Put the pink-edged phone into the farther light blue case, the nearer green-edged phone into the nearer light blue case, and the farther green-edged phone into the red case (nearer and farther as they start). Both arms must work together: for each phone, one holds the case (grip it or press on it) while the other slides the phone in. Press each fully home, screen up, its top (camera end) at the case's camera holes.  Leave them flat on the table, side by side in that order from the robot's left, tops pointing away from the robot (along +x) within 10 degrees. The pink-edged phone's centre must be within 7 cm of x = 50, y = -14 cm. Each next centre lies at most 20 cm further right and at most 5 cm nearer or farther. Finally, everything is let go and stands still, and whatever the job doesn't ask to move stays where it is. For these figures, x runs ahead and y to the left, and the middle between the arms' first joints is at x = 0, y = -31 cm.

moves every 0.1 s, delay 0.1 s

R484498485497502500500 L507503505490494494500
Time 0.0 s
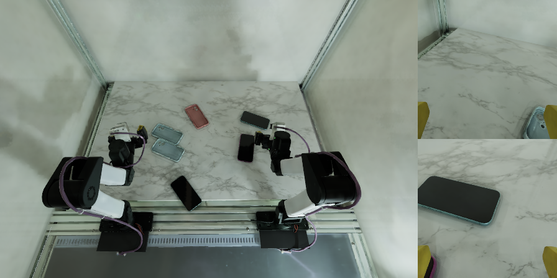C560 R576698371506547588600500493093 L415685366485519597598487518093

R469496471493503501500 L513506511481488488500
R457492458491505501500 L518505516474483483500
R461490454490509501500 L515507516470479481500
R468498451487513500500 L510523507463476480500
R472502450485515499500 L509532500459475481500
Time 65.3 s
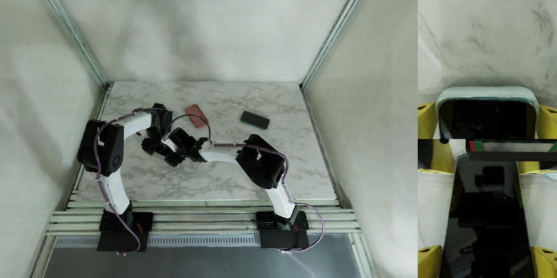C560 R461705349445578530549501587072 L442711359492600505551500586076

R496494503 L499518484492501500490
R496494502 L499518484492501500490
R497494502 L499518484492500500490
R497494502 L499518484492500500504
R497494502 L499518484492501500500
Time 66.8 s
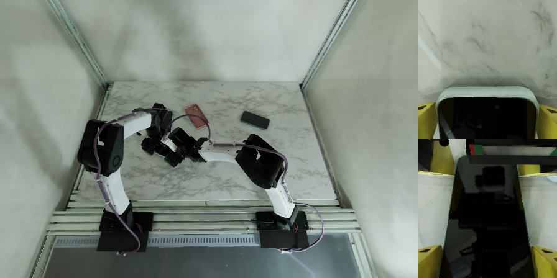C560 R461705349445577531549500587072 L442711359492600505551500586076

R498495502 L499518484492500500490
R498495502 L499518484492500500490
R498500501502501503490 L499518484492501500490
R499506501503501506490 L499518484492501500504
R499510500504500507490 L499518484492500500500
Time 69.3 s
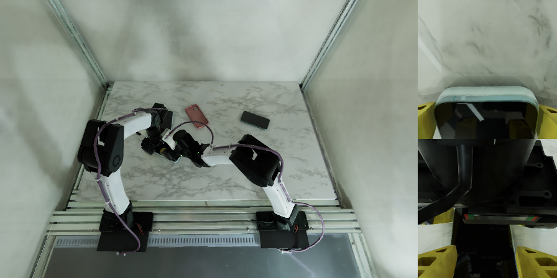C560 R453701356427554542549498587049 L442711359490599506552500586076

R528563475486499482500 L501518483491500499490
R530564474485499481500 L501518483491500499490
R531564473485499481500 L501518483491500499490
R531564473485499481500 L501518483491500499504
R530561474486499482500 L501518483491500499500
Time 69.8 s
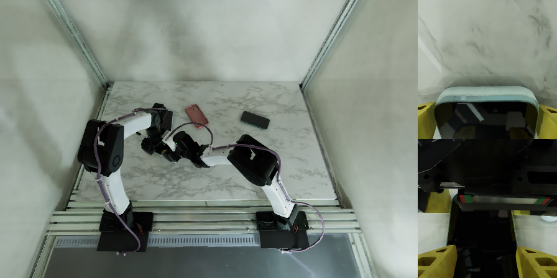C560 R454705355429557541549499587049 L442711359490599506552500586076

R531562473485499481500 L501518483491500499490
R531560473486499482500 L501518483491500499490
R532562473485499481500 L501518483491500499490
R531560473486499482500 L501518483491500499504
R532561473485499481500 L501518483491500499500
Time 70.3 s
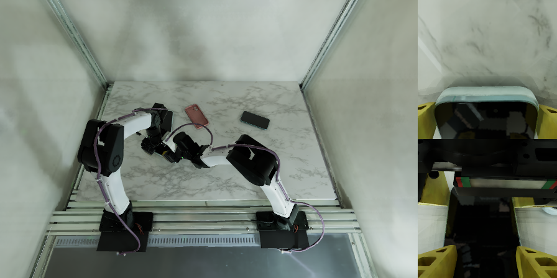C560 R455707355430558540549499587049 L442711359490599506552500586076

R532559473486499482500 L501518483491500499490
R532559473486499482500 L501518483491500499490
R532559473486499482500 L501518483491500499490
R532559473486499482500 L501518483491500499504
R531559473486499482500 L501518483491500499500
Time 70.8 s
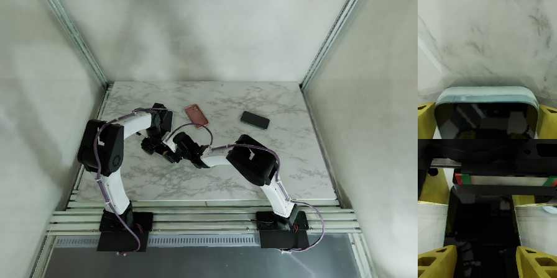C560 R455707355430559540549499587049 L442711359490599506552500586076

R532560473485499481500 L501518483491500499490
R532561473485499480500 L501518483491500499490
R532561473484499479500 L501518483491500499490
R532560474485499479500 L501518483491500499504
R532560474485499479500 L501518483491500499500
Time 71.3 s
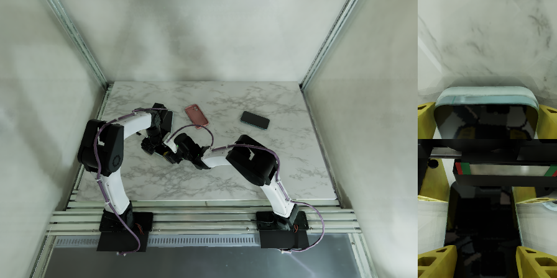C560 R455708354429558540549499587048 L442711359490599506552500586076

R532560474485499479500 L501518483491500499490
R532560474485499479500 L501518483491500499490
R532558475485499479500 L501518483491500499490
R532557476486499479500 L501518483491500499504
R532557475486499479500 L501518483491500499500
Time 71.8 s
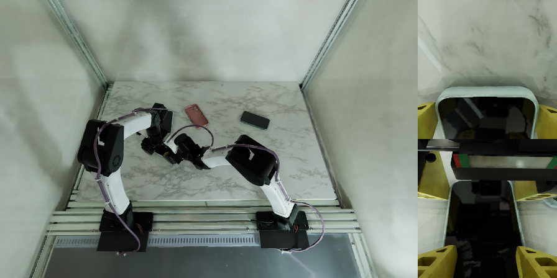C560 R456709354429558540549500587048 L442711359490599506552500586076

R532557475485499479500 L501518483491500499490
R532557476485499479500 L501518483491500499490
R532557476486499479500 L501518483491500499490
R532557475485499479500 L501518483491500499504
R532557475485499479500 L501518483491500499500
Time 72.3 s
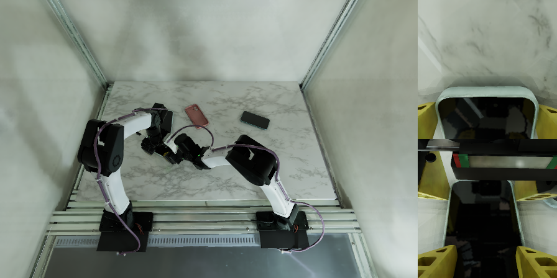C560 R456709354429558540549500587048 L442711359490599506552500586076

R532557476485499479500 L501518483491500499490
R523535482489499485500 L501518483491500499490
R513513488493499491500 L501518483491500499490
R511495489495499494500 L501518483491500499504
R509478490497498497500 L501518483491500499500
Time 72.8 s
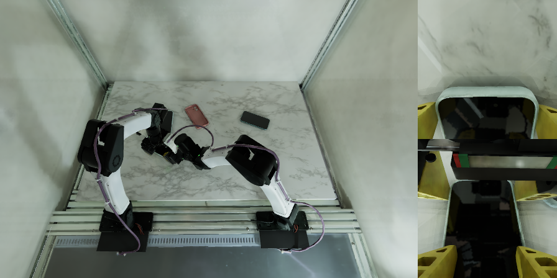C560 R456709354429558540549500587048 L442711359490599506551500586076

R518467493497500496500 L501518483491500499490
R524458497496502496500 L501518483491500499490
R527456513496506496511 L501518483491500499490
R526455529496510497511 L501518483491500499504
R525459537496511497506 L501518483491500499500
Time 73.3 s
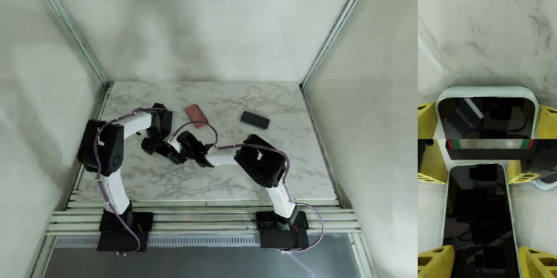C560 R463706353435566538551501586056 L442711359490599506551500586076

R521459541496512497509 L501518483491500499490
R519459541496513497509 L501518483491500499490
R520462541496513497505 L501518483491500499490
R517471531496511497500 L501518483491500499504
R521480530495511495510 L501518483491500499500
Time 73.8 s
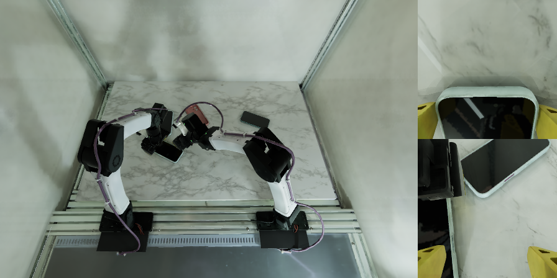C560 R471699369444571542563504578067 L442711359490599506551500586076

R523487532493512493510 L501518483491500499490
R525486538493514492505 L501518483491500499490
R522483532495512493500 L501518483491500499490
R525482531495513493509 L501518483491500499504
R526483531494513492509 L501518483491500499500
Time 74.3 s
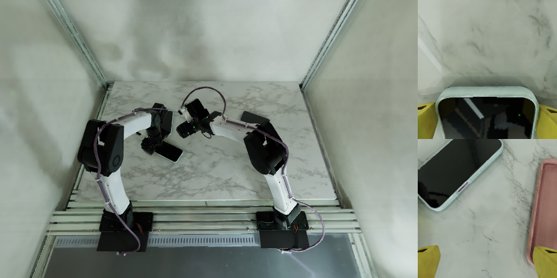C560 R478698382454578542572505569079 L442711359490599506551500586076

R527483535494514492506 L501518483491500499490
R526484530495513492500 L501518483491500499490
R526487523495512492507 L501518483491500499490
R523488517495510492507 L501518483491500499504
R520488515496509493500 L501518483491500499500
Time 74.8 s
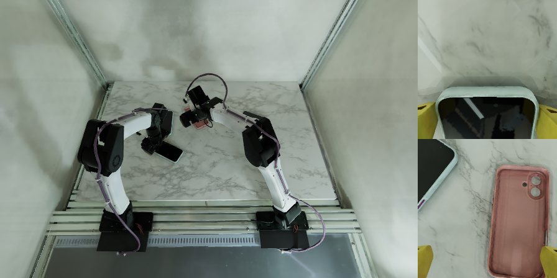C560 R483697394463583543580505560089 L442711359490599506551500586076

R520487514497508494500 L501518483491500499490
R520487512498508495500 L501518483491500499490
R516486508499506496500 L501518483491500499490
R513487505500505496500 L501518483491500499504
R510489503500504497500 L501518483491500499500
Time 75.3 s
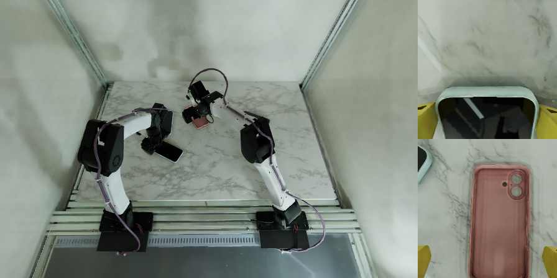C560 R487698399470587540584504554093 L442711359490599506551500586076

R509490504501504498500 L501518483491500499490
R509491505502504498500 L501518483491500499490
R509491506502504498500 L501518483491500499490
R508490506502504498500 L501518483491500499504
R508490505502504498500 L501518483491500499500
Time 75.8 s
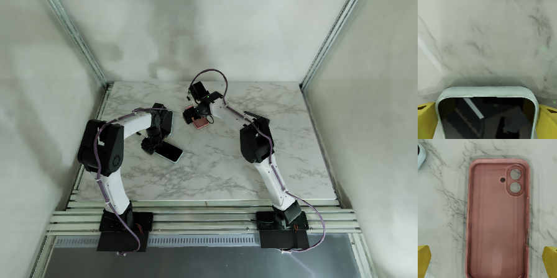C560 R488700399472588539584503554093 L442711359490599506551500586076

R507488505502504499500 L501518483491500499490
R507484505503504499500 L501518483491500499490
R507484505503504499500 L501518483491500499504
R507484505503504499500 L501518483491500499500
R506484505503503499500 L501518483491500499490
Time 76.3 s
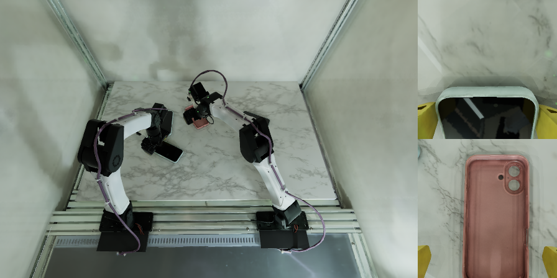C560 R489701400473588539585503552093 L442711359490599506551500586076

R504485503502502500500 L501518483491500499490
R502485502 L501518483491500499490
R500486501 L501518483491500499504
R499489500 L501518483491500499500
R499491500 L501518483491500499490
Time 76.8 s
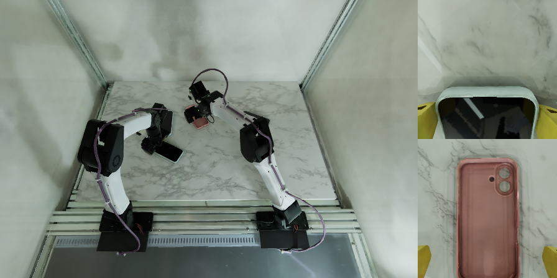C560 R490700401475588541586501550093 L442711359490599506551500586076

R499492500 L501518483491500499490
R499492500 L501518483491500499490
R499492500 L501518483491500499504
R499493500 L501518483491500499500
R499493500 L501518483491500499490
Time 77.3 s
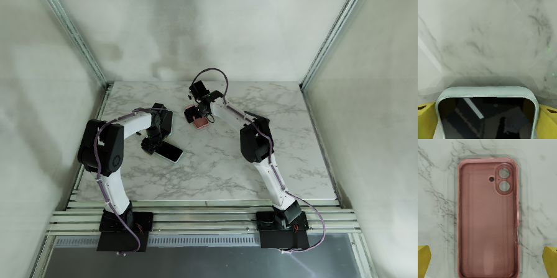C560 R490700401475588541586501550093 L442711359490599506551500586076

R499495500 L501518483491500499490
L501518483491500499504
L501518483491500499500
R499502500 L501518483491500499490
R499502500 L501518483491500499490
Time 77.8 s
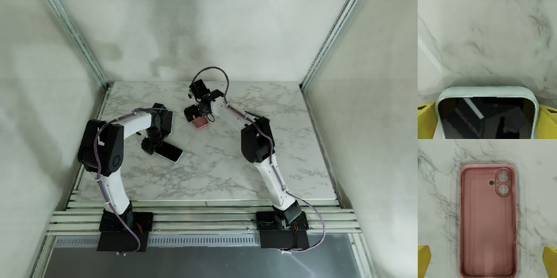C560 R490697401474587542586501550093 L442711359490599506551500586076

R499502500 L501518483491500499490
R500502500 L501518483491500499504
R500502500 L501518483491500499500
R499506502 L501518483491500499490
R498511504 L501518483491500499490
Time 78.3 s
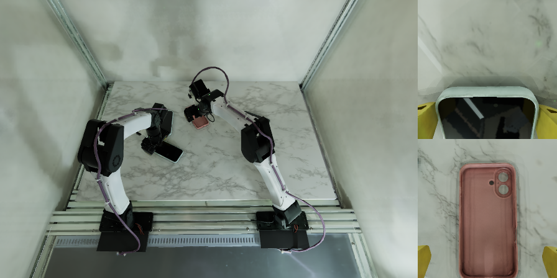C560 R490697401474587542586501550093 L442711359490599506551500586076

R497515505 L501518483491500499504
R497519507 L501518483491500499500
R497523506 L501518483491500499490
R497527506 L501518483491500499490
R497530505 L501518483491500499504
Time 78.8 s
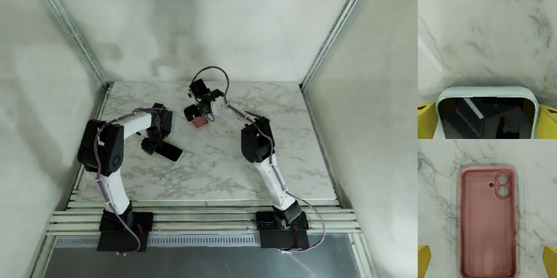C560 R490697401474587542586501550093 L442711359490599506551500586076

R498534504 L501518483491500499500
R500538502498499498500 L501518483491500499490
R501542500497499497500 L501518483491500499490
R502542499496499497500 L501518483491500499504
R501537500497499497500 L501518483491500499500
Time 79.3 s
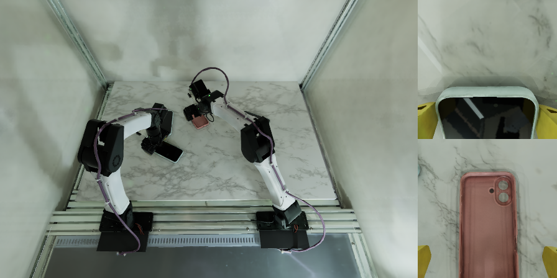C560 R489698403473585544586502550093 L442711359490599506551500586076

R501536500497499498500 L501518483491500499490
R501536499496499497500 L501518483491500499490
R502536498496499497500 L501518483491500499504
R502534499496499497500 L501518483491500499500
R502531498496499497500 L501518483491500499490
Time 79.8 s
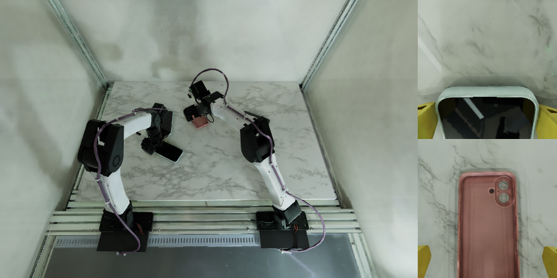C560 R489700403473585544586502550093 L442711359490599506551500586076

R501522498497499498500 L501518483491500499490
R500509499 L501518483491500499504
L501518483491500499500
R498496501 L501518483491500499490
R499497500 L501518483491500499490
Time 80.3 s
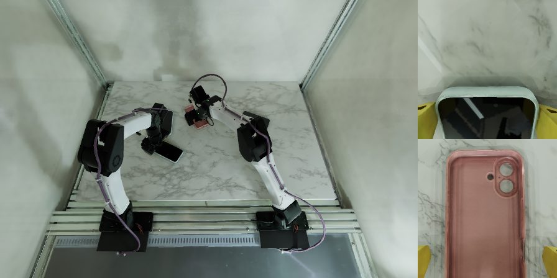C560 R490708402475587541586501551093 L442711359490599505551500586076

R499497499 L501518483491500499504
R499498499 L501518483491500499500
R500498499 L501518483491500499490
R500498499 L501518483491500499490
R500498499 L501518483491500499504
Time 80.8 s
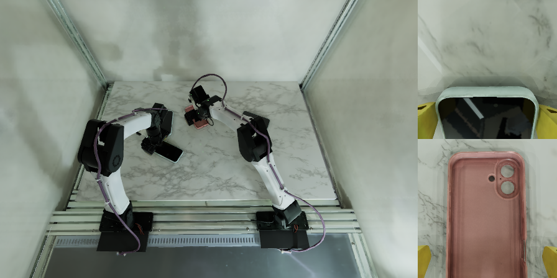C560 R490707402474587542586501551093 L442711359490599505551500586076

R500497500 L501518483491500499500
R500497500 L501518483491500499490
R500497500 L501518483491500499490
R500497500 L501518483491500499504
R500497500 L501518483491500499500
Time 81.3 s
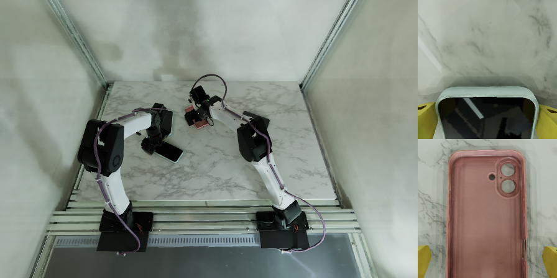C560 R490708402474587541586501551093 L442711359490599505551500586076

R500497500 L501518483491500499490
R500497500 L501518483491500499490
R500497500 L501518483491500499504
R500497500 L501518483491500499500
R500497501 L501518483491500499490
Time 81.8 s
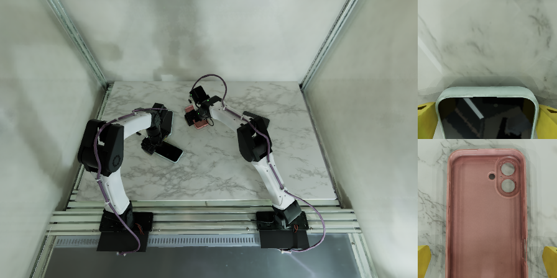C560 R490708402474587541586501551093 L442711359490599505551500586076

R500497501 L501518483491500499490
R500500499 L501518483491500499504
R501504498 L501518483491500499500
R501507498 L501518483491500499490
R499505500 L501518483491500499490
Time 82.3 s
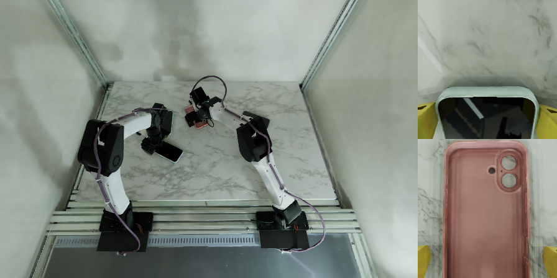C560 R490711401475588540586501551093 L442711359490599505551500586076

R497500503503500502500 L501518483491500499504
R497502503503500502500 L501518483491500499500
R499505501 L501518483491500499490
R500509500 L501518483491500499490
R500512499 L501518483491500499504
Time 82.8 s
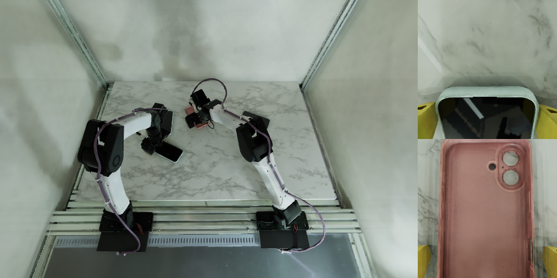C560 R490712402474587542586501551093 L442711359490599505551500586076

R501515498 L501518483491500499500
R501515497 L501518483491500499490
R502515495498500498500 L501518483491500499490
R503513494497500498479 L501518483491500499504
R503512494497500498479 L501518483491500499500
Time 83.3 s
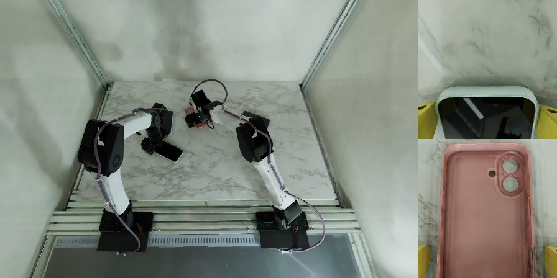C560 R489712403472585545586501551088 L442711359490599505551500586076

R503511494496500497485 L501518483491500499490
R503510493496500497493 L501518483491500499490
R503509494496500497494 L501518483491500499504
R503507494496500497494 L501518483491500499500
R502501495496500497504 L501518483491500499490
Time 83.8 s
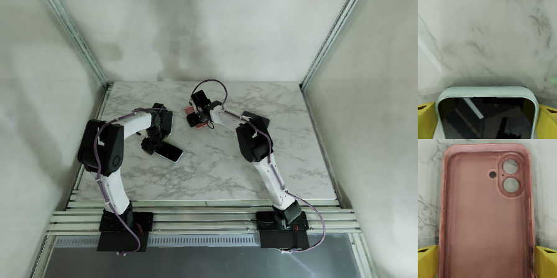C560 R489712403472585545586501551075 L442711359490599505551500586076

R501495496496500497500 L501518483491500499490
R501485497497500497500 L501518483491500499504
R499476500 L501518483491500499500
R499471499 L501518483491500499490
R500468498 L501518483491500499490
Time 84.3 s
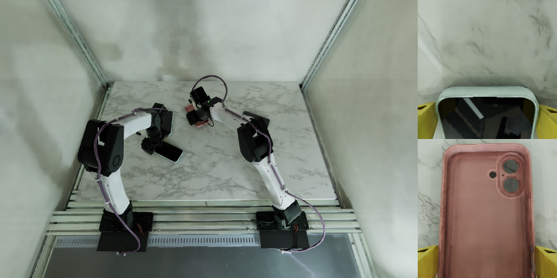C560 R489706403473586543586501551075 L442711359490599505551500586076

R501478496498500498500 L501518483491500499504
R502487495497500498500 L501518483491500499500
R502493495497500498500 L501518483491500499490
R501495497 L501518483491500499490
R500496499 L501518483491500499504
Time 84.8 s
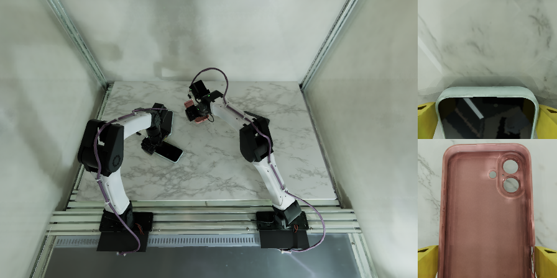C560 R489700403474587542586501551075 L442711359490599505551500586076

R500498499 L501518483491500499500
R505499486500499499500 L501518483491500499490
R511500473500498500500 L501518483491500499490
R516499461500496500500 L501518483491500499504
R507484477504497503500 L501518483491500499500
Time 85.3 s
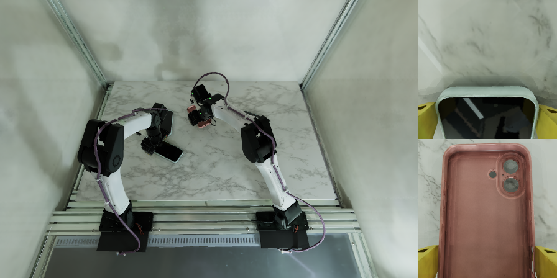C560 R494705395477590537586501551075 L442711359490599505551500586076

R501476483508496506500 L501518483491500499490
R501479480509495506500 L501518483491500499490
R508488466506494504500 L501518483491500499504
R501489476505495503500 L501518483491500499500
R499487477506494504500 L501518483491500499490
